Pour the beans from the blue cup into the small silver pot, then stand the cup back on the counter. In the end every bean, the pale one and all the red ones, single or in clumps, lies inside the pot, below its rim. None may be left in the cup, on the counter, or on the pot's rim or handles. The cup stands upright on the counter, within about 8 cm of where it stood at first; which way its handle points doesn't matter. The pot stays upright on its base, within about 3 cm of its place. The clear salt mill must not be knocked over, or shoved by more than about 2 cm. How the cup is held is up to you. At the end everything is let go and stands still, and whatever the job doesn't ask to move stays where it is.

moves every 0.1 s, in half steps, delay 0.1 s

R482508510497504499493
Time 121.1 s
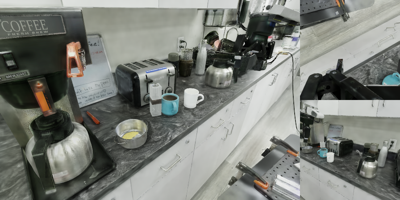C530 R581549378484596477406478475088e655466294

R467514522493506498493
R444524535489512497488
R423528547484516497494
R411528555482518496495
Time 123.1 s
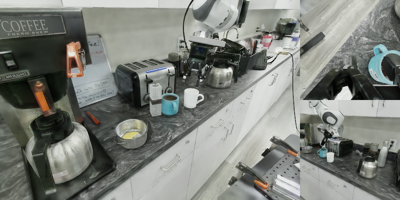C530 R538574403476583450404485522048e619467347

R447522518470524493494
R454514513473522494495
R464508512475520496500
R471504508477518495500
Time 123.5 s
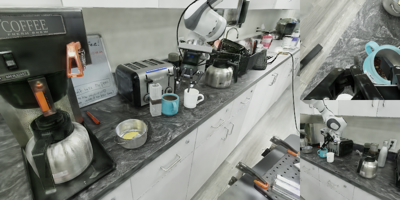C530 R532580405472578444406491534042e614472355

R479502505479516494500
R482500504479516494500
R484500503480516496500
R487496504484512497500
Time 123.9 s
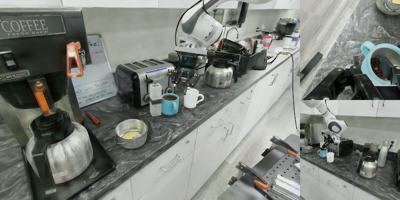C530 R529582404469574440409495541042e612474359

R490496501484512497500
R490494501484512497500
R492492501486510496500
R494488502489508497500
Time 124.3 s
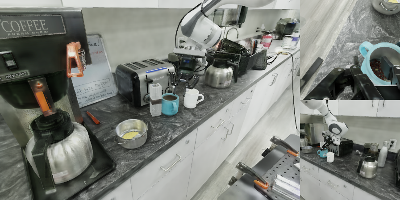C530 R528584404467572439411498545042e611475360

R494486502491506499500
R495484504491504499500
R497484503491504499500
R497484503491504499500
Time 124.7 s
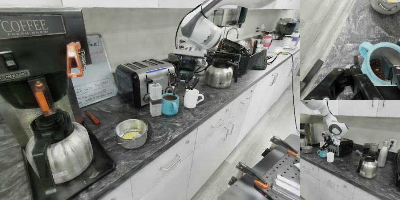C530 R528584404467571438411499546042e611475361

R497486505494502500500
R497492505
hold
hold
